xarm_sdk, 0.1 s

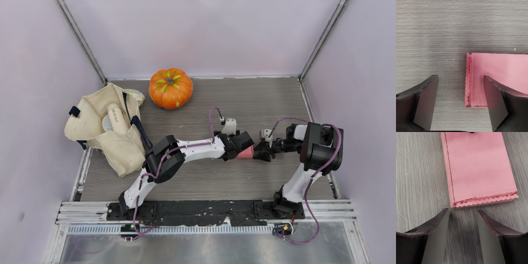R 258 -246 21, 13 87 -48, 99 -16 -2, 40. L 291 -98 44, 72 2 -70, 3 -100 0, 65. Camera -168 12 962, 50 1 -87, -1 -100 -2
right.set_servo_cartesian([258.3, -245.9, 21.3, -177.2, -61.3, 78.4])
right.set_gripper_position(387)
left.set_servo_cartesian([291.1, -98.2, 44.1, -179.7, -45.9, 1.4])
left.set_gripper_position(629)

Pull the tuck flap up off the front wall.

right.set_servo_cartesian([267.2, -244.0, 19.3, -179.2, -61.6, 80.4])
right.set_gripper_position(389)
left.set_servo_cartesian([284.7, -96.1, 42.3, -178.3, -44.9, -0.6])
left.set_gripper_position(628)
